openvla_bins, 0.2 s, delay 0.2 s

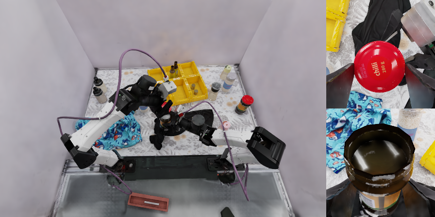R 19 62 875, -88 -34 34, 47 -75 46, 57. L 7 -10 766, 69 2 73, 46 75 -47, 66. Camera 949, -3 -51 -86

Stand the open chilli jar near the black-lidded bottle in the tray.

128 127 129 128 128 128 45 128 128 128 128 128 128 70
